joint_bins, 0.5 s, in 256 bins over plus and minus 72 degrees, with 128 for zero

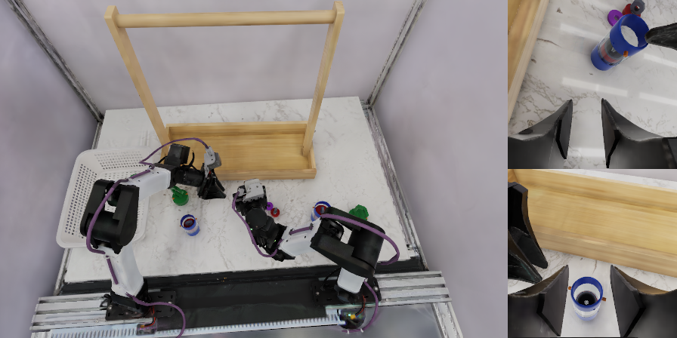R joints 58 100 33 59 48 2, 310 -26 122, 98 20 -10, 20 -98 4, 45. L joints -18 114 67 -15 58 37, 340 59 56, -2 -89 -46, -93 -15 33, 30. Camera -105 -36 965, 50 -2 -87, -6 -100 -1

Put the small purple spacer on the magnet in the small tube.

108 97 133 61 84 131 136 128 128 128 128 128 128 91
